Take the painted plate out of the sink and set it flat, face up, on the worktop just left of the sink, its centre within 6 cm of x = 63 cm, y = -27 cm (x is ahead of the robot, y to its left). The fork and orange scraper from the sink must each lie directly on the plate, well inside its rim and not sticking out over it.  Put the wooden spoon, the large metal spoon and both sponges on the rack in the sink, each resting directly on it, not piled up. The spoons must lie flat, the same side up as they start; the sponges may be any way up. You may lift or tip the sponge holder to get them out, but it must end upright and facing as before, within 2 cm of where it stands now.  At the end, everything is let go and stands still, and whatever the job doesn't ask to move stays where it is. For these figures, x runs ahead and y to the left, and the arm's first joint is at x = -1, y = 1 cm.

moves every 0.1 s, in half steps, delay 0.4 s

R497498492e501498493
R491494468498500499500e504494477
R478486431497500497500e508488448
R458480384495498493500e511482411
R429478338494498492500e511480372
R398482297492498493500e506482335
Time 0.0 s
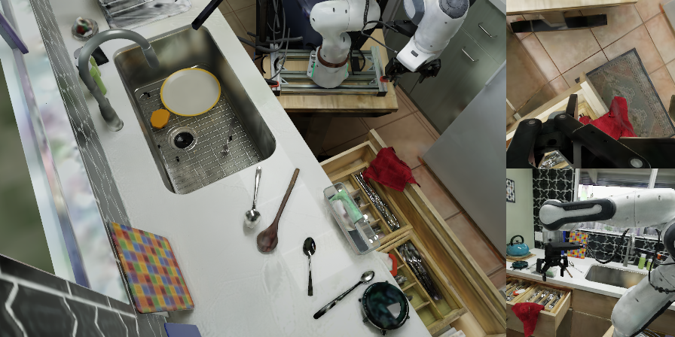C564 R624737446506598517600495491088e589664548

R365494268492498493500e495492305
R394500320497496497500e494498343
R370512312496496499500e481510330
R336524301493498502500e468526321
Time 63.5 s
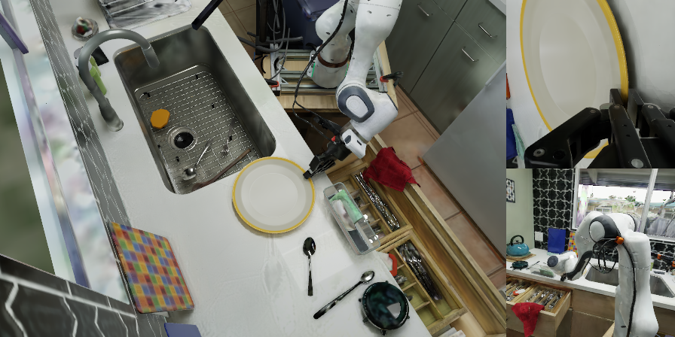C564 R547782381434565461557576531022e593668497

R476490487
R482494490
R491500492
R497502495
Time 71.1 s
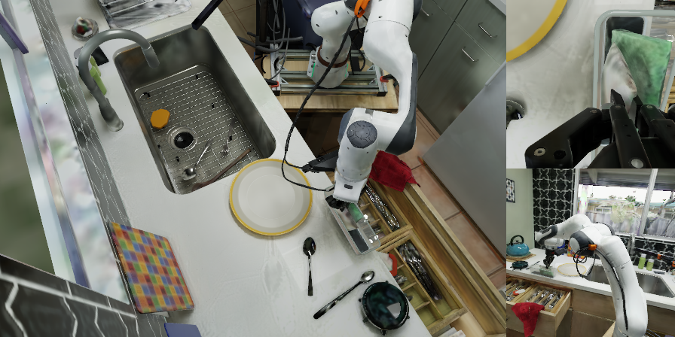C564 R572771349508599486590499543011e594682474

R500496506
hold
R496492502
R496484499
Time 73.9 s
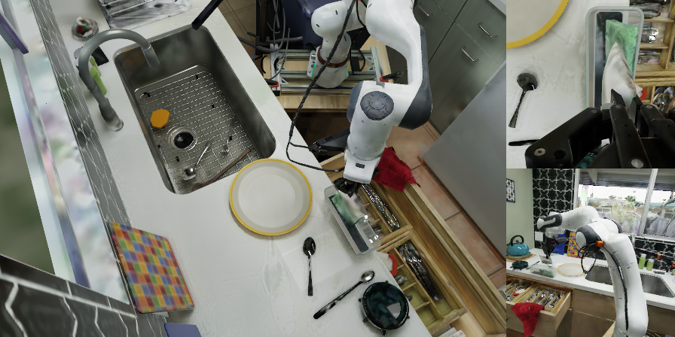C564 R574747352506599484591501542011e592677480

R503498503
R503498503
R503498503
R503498503
R502498504
R502498504
R502500504
hold
hold
R502502504
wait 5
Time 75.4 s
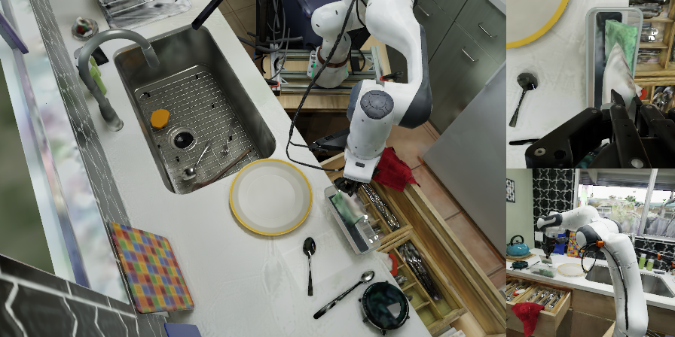C564 R574747352507599485591500542011e592677481

hold
hold
R485490508499504502490
R470480519497508503490
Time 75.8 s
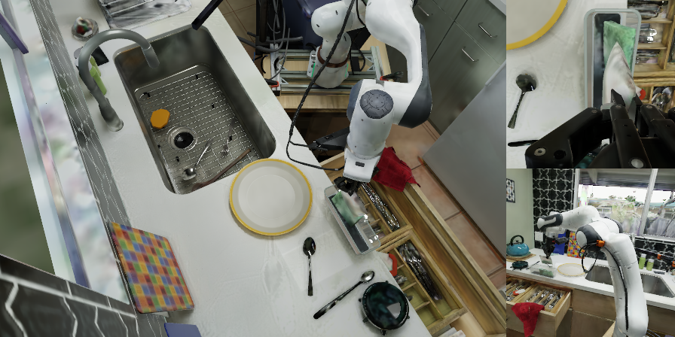C564 R574747353507599485591500542011e591676482

R447480536496516505490
R430484550495520506490
R427492553493522508490
R427500559493522508490
R430506561493524508490
R434508557493522508490
R433510558493522508490
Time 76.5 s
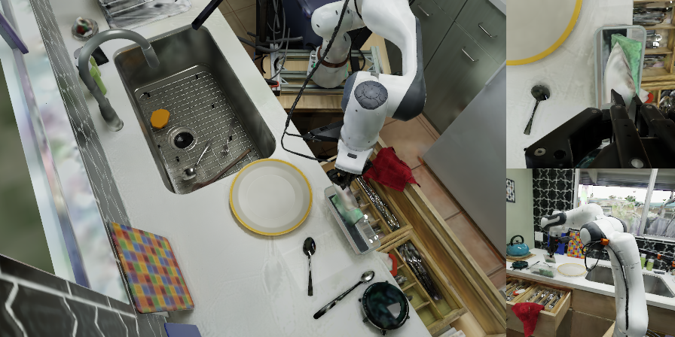C564 R565745358503599484594503535011e589673487

R429510560493522508490
R433510556495520506490
R432510557495520506490
R429512557493522508490
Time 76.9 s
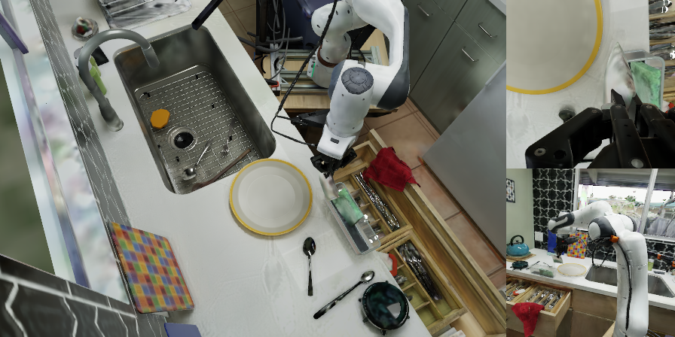C564 R555746367497598483597507525011e586669495

R430510553493520508490
R429512554493520508490
R424512556493520505490
R426512552493518505490
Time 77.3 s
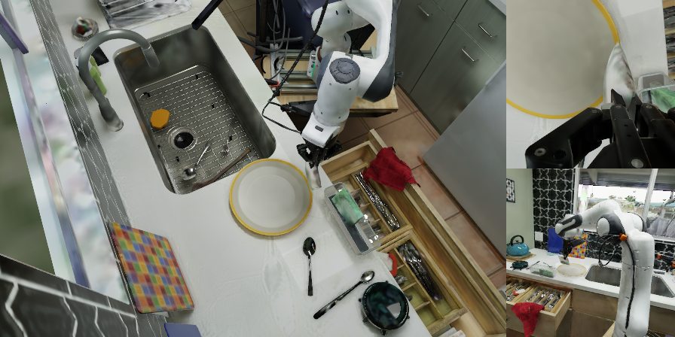C564 R545748376492598483598511515011e583666502

R423512555495518506490
R420514555493518508490
R426512552493518508490
R424514553495518506490
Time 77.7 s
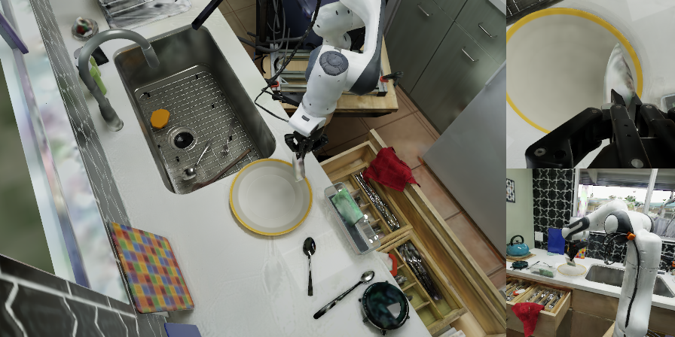C564 R536751385488598483599514507011e580664508

R420516555495518506490
R423514552495516506490
R419516554495516506490
R419516557495516506490
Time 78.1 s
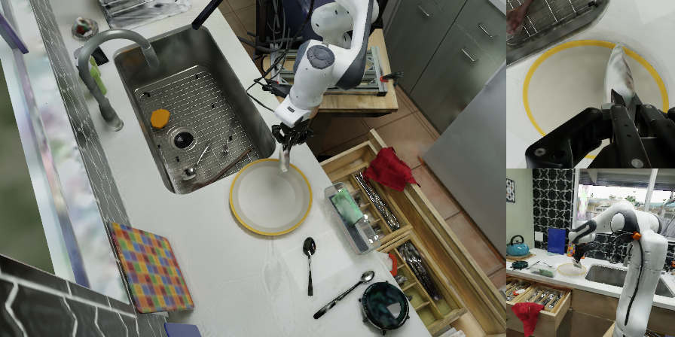C564 R526755393484597484599517499010e577663513

R423516552495516506490
R421516554495516506490
R420518555496516507490
R421516554496516507490
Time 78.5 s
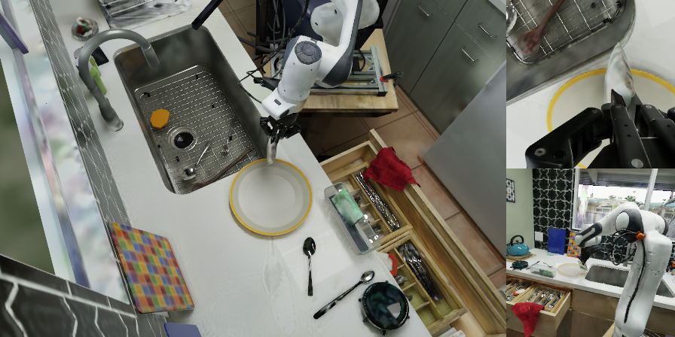C564 R517759402481597486598519493010e575663517

R420518555496516507490
R416520557496516507490
R420520555496516507490
R419520557496516507490
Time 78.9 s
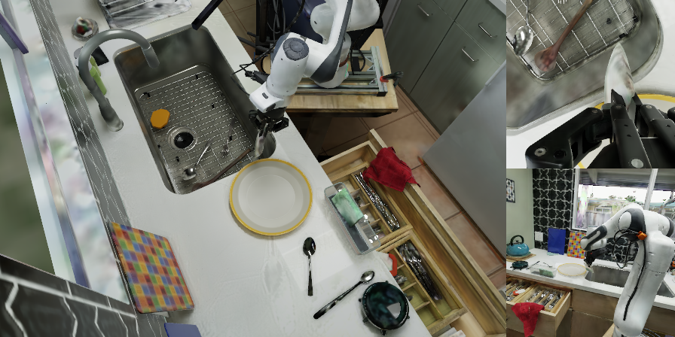C564 R508763411478597488597521486010e574663520

R416522557496516507490
R419520554498516506490
R416522557498518506490
R412524558499518507490
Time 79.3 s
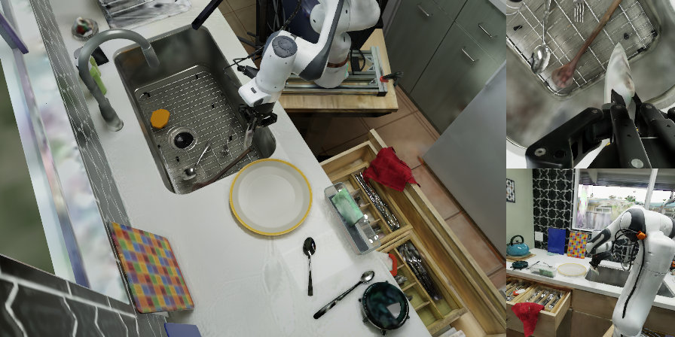C564 R499768419475596490595523480010e573663522

R412524556499516510490
R408528557501518511490
R406532559504518511490
R409530556504518511490
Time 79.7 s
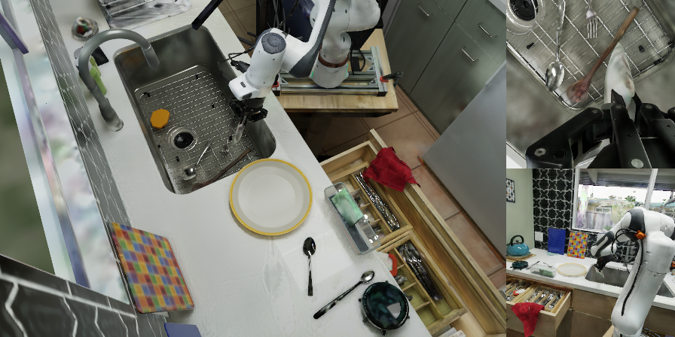C564 R491772428474596491594523474010e572663522

R405530558504520511490
R402532561504520511490
R406530559504520511490
R405532560504522511490
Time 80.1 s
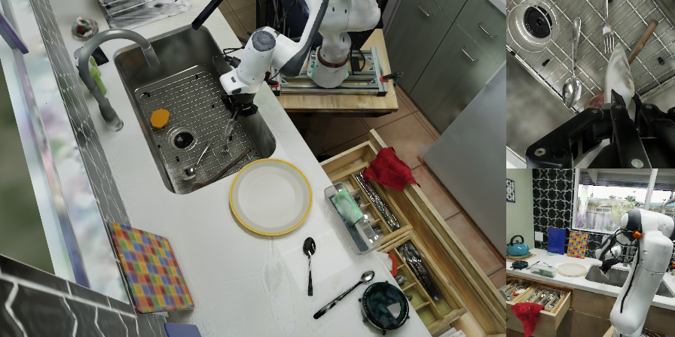C564 R483777437472596494591524468010e571663521

R405532560502522510490
R408530557502522510490
R406532562502522510490
R404532565504522511490
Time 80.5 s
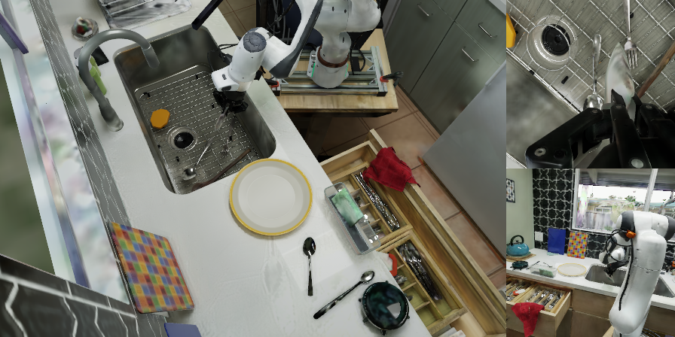C564 R474782446469595498588528462010e570664516

R406530562504520511490
R404530565506520511490
R401530568506520511490
R402526563506520511490
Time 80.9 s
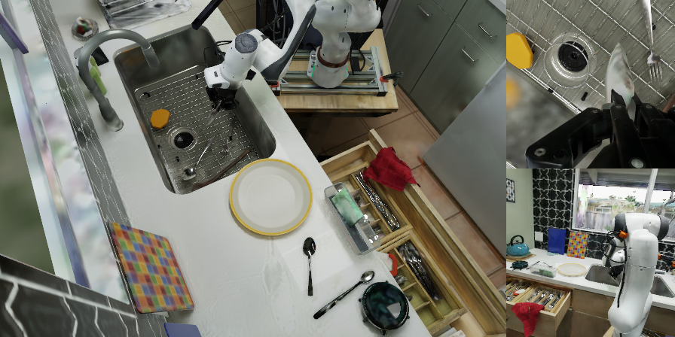C564 R466788454467594502583530452010e569666510

R399528564508520512490
R399530564508520512490
R402528561508518512490
R402530563509520514490
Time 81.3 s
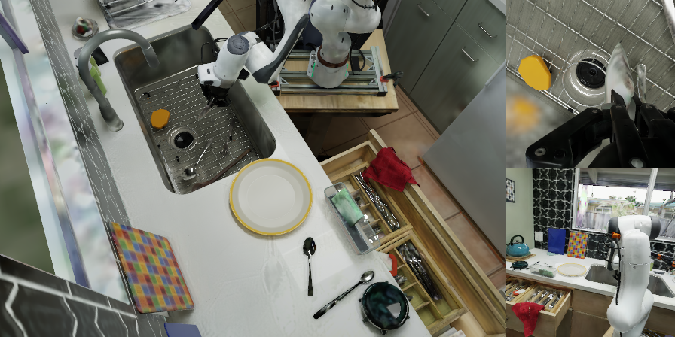C564 R458794464466594507577532444010e566668502

R401532568509520514490
R405530563509520514490
R404532565509522514490
R402534566509524514490
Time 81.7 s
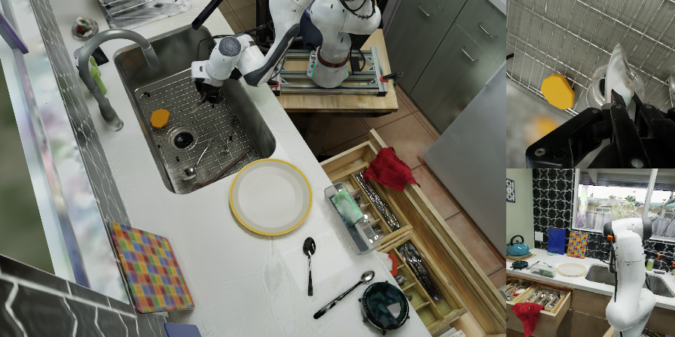C564 R451799473464592513570536438010e563672495

R406534562508524515490
R407536564508524515490
R405540566508526515490
R408538563509524514490
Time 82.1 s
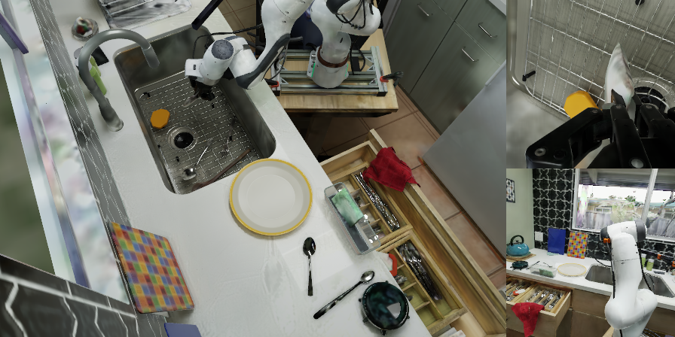C564 R443804483463591521562541433010e558678489

R407542564509524514490
R407544567511524515490
R416540557509520514490
R417546555509520514490
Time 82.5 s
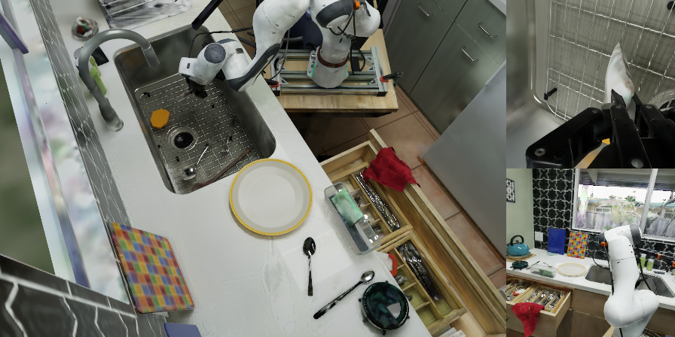C564 R435810493463588529553546428010e552684483

R421548551508518512490
R424548548508518512490
R433538537506514511490
R441536528505510510490
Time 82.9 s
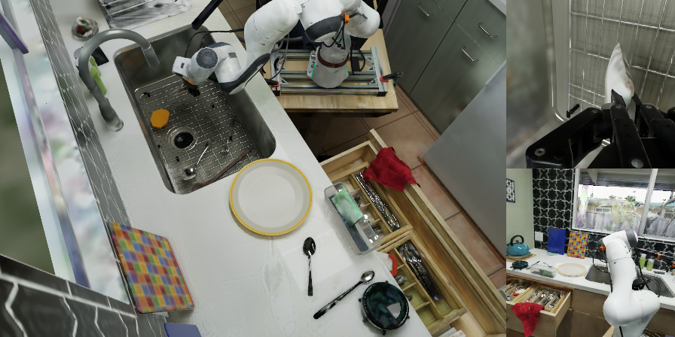C564 R429816502463585537544551426010e545693478

R448534521503508508490
R451532516502506507490
R453528515500506506490
R457524513500506506490
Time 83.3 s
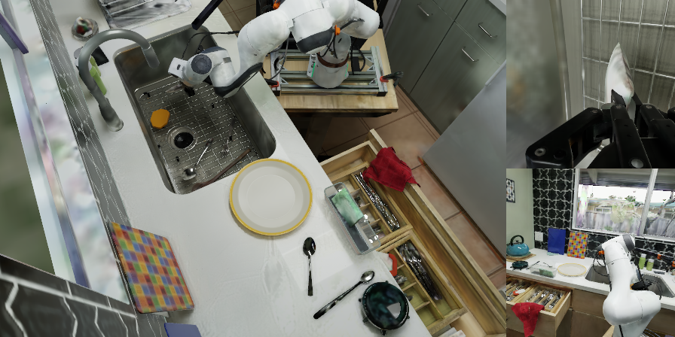C564 R424821508463583543537555425010e541700475

R460522510500504506490
R462522507
R466524505
R466524505
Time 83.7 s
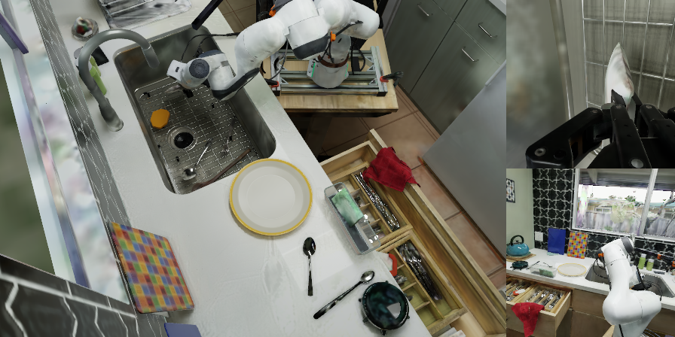C564 R422825510464582545534556425010e538705474

R466520505
R465514504
R468510504499502504525
R468510504499502504525
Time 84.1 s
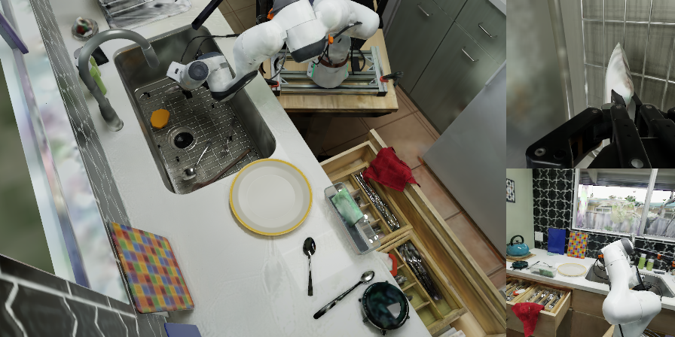C564 R421828511464581546534557425010e537707473

R468510504499502504523
R469510502499502504515
R473508503499502504506
R480506504
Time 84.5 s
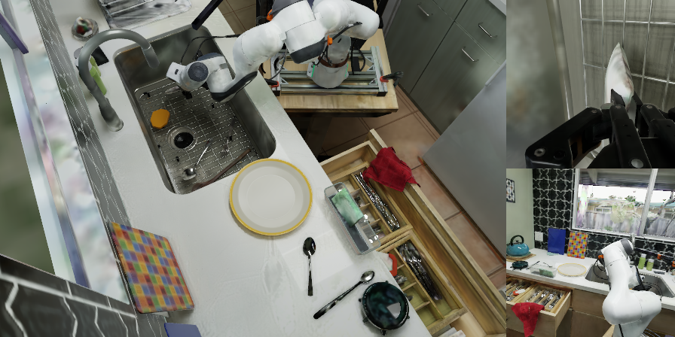C564 R421828511464581546533557425020e536708473

R489502501
R496500499
R501498496
R504496498
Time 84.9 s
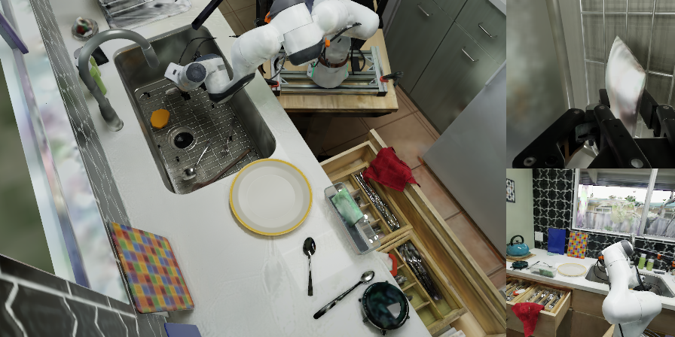C564 R417829512463581546531557424035e535710473

R504496498
R506496500
R506496500
R506496500
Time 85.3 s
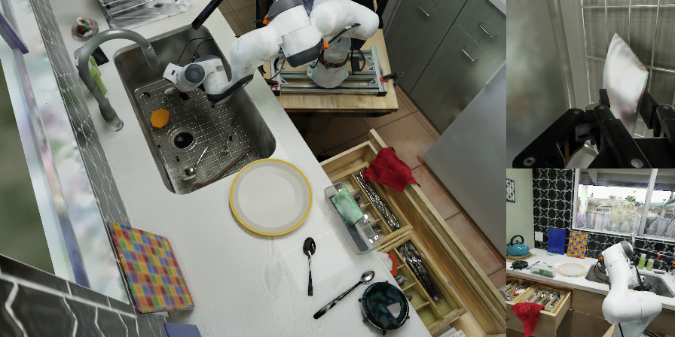C564 R416830512462581546531558424035e534712473

R506496500
R506496500
R506496500
R506496500
R506496500
R506496500
R506496500
R504498498
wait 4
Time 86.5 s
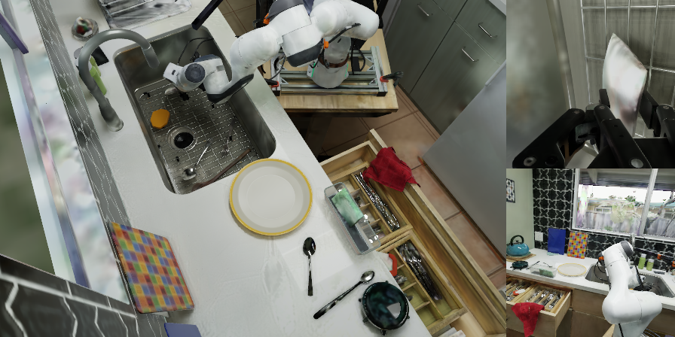C564 R417830511463581546531557424035e535711473

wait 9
R501486498
R505472494
R514442483
R525418474
R548422454494494492500
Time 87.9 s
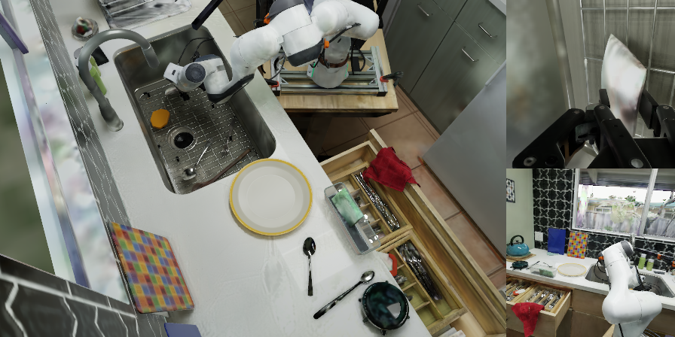C564 R417829511463581546531557424035e535710473

R570436441489488485500
R576458444489486482500
R580478445487482478500
R581494443486478477500
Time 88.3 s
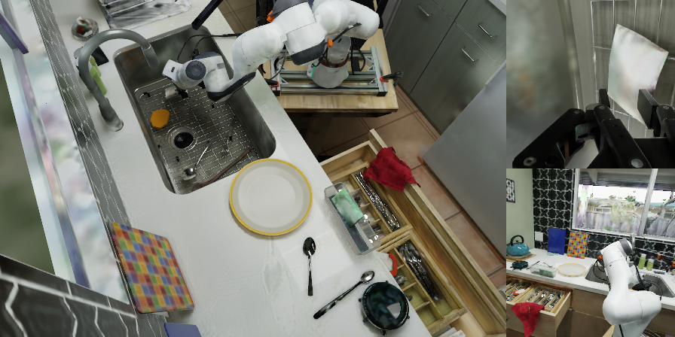C564 R417820508460580545531558425035e539706473

R582502436484474473500
R580504432481472473500
R578498432481470470500
R575494435481468470500
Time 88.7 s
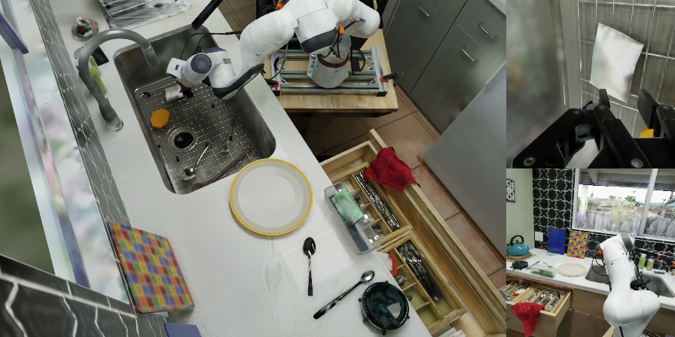C564 R425816500462585537541551425035e545696476

R574490437482466469500
R575488438485466468500
R577488439486466467500
R577490439486466467500
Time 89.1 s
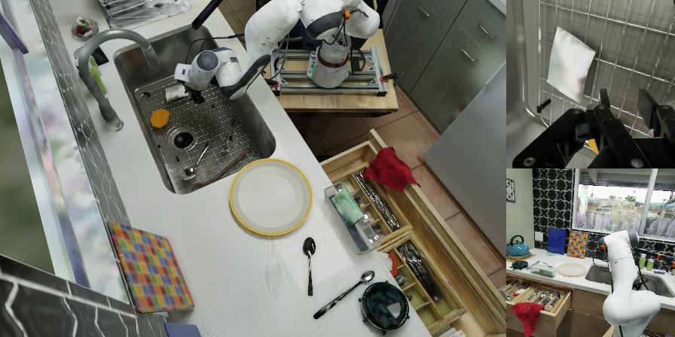C564 R436818489468592525558539429035e547688482

R578494441489466467500
R578496441491466468500
R577496442494466468500
R577496442494466468500
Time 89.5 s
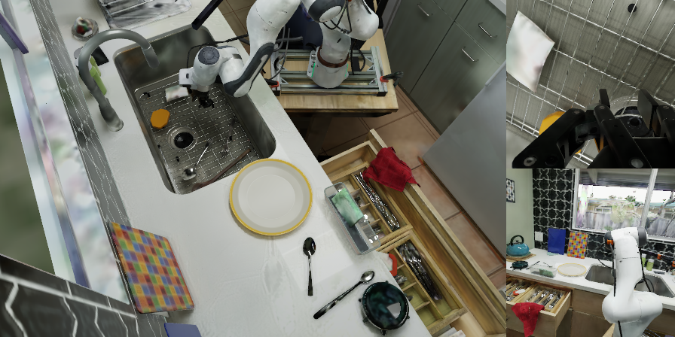C564 R446818479478597514575526439035e547682490

R570496447495470469500
R563494452497472470500
R555492455498474475500
R548492460500478476500
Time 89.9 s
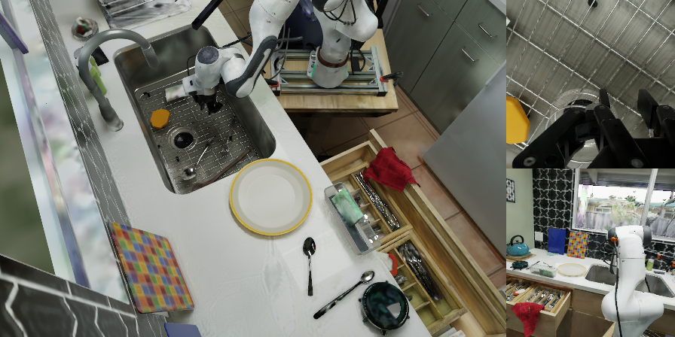C564 R456818470490599507588512454035e548679495

R535494472500486482500
R530496475502488483500
R526500480500490484500
R524500481500490484500
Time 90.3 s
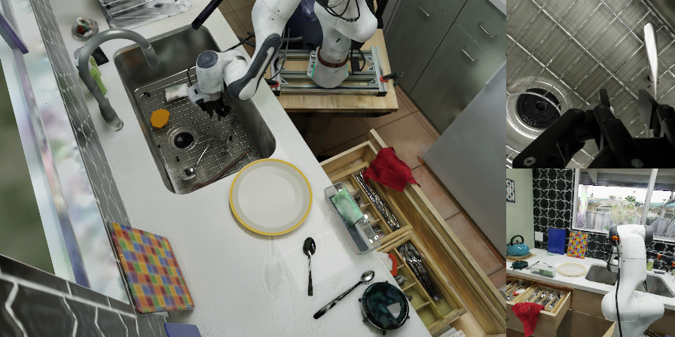C564 R466817462501600505595501469035e550678496

R522502484501494487500
R516506488502496489500
R514510491502498489500
R512512492502498489500
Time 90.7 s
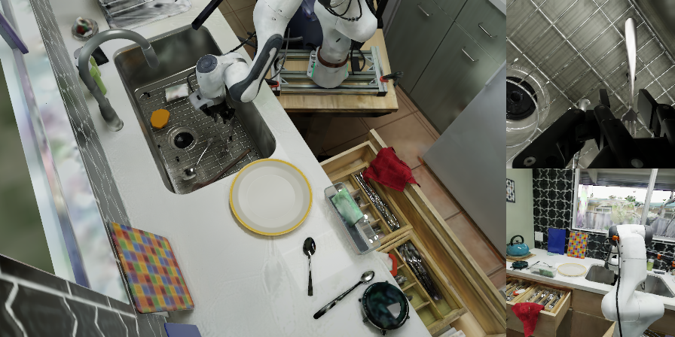C564 R470817458506600506597496477035e550677495

R511516494501498490500
R508518494502500491500
R503516497502502491500
R501516498504504493500
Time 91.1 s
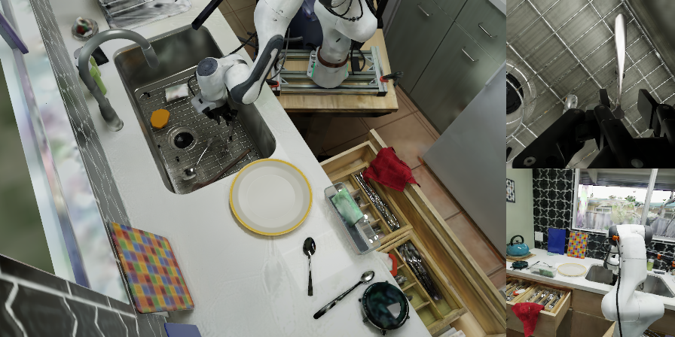C564 R473817456509599506598493481035e550678495

R497514500502504494500
R496514502502504494500
R496512502502504494500
R496512502502504494500
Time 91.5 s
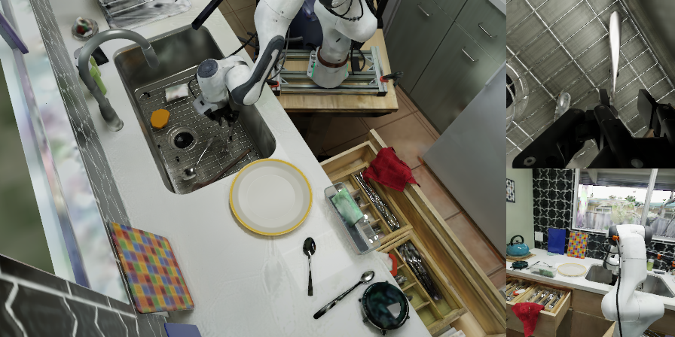C564 R474817456510599506598491483035e550678495

R494512500501504496500
R494510498
R497506497
hold
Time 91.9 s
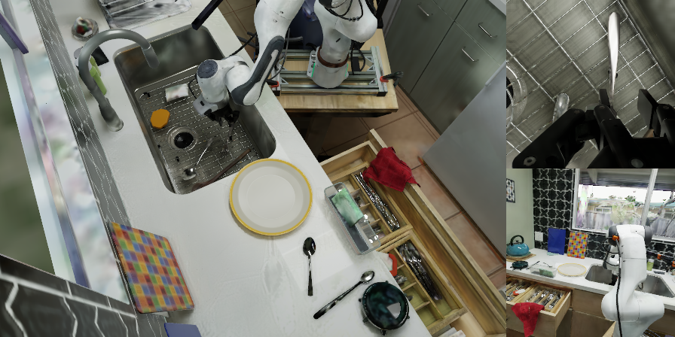C564 R475818456511599507598490482035e550678494

hold
R503496500
R502496501
R502496501
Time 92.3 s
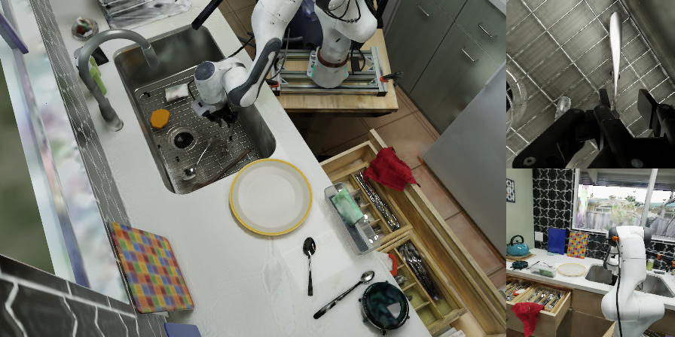C564 R474820456512599507598489481035e548679494

R502496501
R502496501
R502496501
R502496501
R502496501
R502496501
R502496501
R502496501
R503498503
R503498503
R503500503
R505500504
R505500504
R510530506504498498500
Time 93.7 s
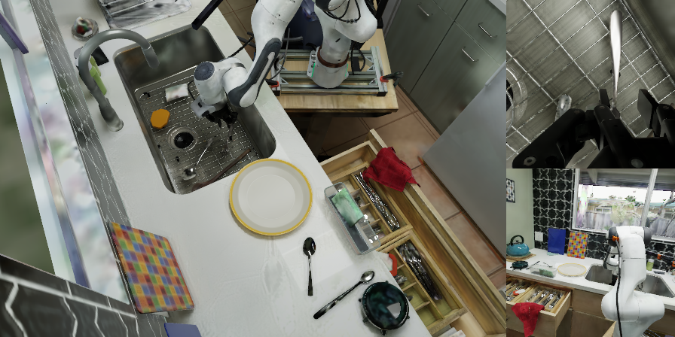C564 R474819455512599507598489481035e548679494

R515558510507498498500
R513570509507496498500
R507578504506496500500
R498578499503496503500
R493572496502496504500
R491566495500498506500
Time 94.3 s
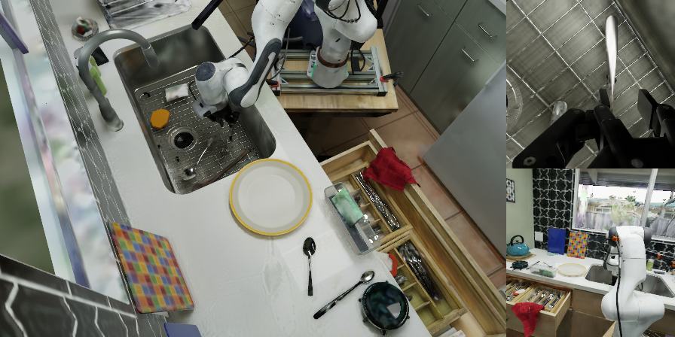C564 R477822457515599509597487480035e547680493

R490556494
R488550492
R488544492
R489542491
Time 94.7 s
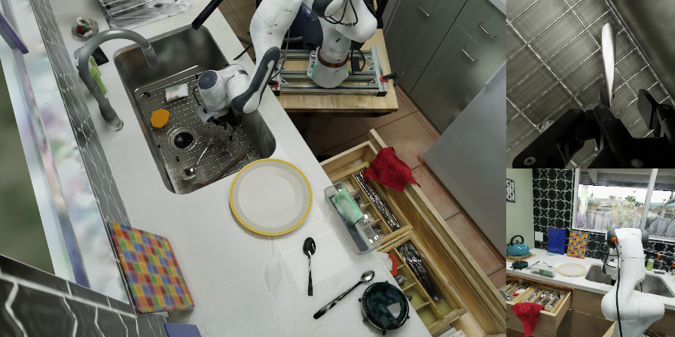C564 R479830459516598511597487481035e545683490

R489538491
R487536491
R487534491
R487534491
